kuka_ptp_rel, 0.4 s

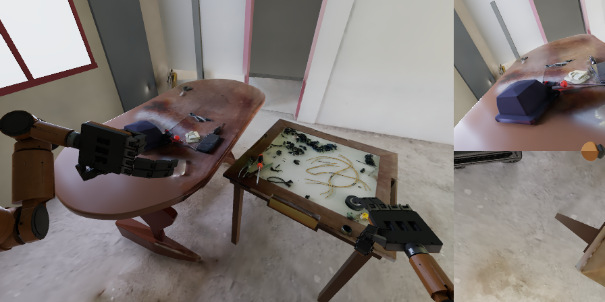R joints 67 -79 57 103 -89 -68 -88, 465 -496 91, 0 0 -100, -69 72 0, 150, tips -94 -46 167, -183 -206 116, -160 -230 112, -37 -90 42, -19 -109 35. L joints -111 -68 -134 95 -97 -118 -51, 630 314 305, 85 0 -53, 16 -95 27, 151, tips -94 46 167, -184 208 115, -160 232 110, -37 91 42, -19 109 35. Torso joints 500. Base. Camera 91 -2 740, 80 0 -60, 2 -100 1

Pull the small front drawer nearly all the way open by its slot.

SET_base({forward 20.2, left -2.5, turn_left 1.90})
